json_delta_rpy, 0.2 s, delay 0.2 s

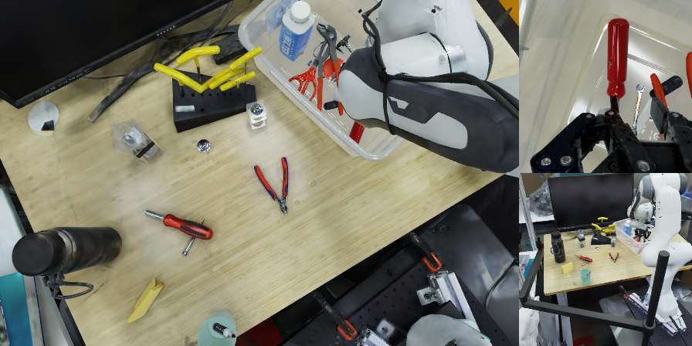R 512 -191 81, -10 -2 -99, 86 49 -10, 41. Camera 433 150 746, 12 -10 -99, -59 -81 0

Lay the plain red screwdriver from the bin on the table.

{"arm": {"position": {"x": -4.4, "y": 3.4, "z": 0.0}, "rotation": {"roll": -0.1, "pitch": 0.7, "yaw": 0.3}}}
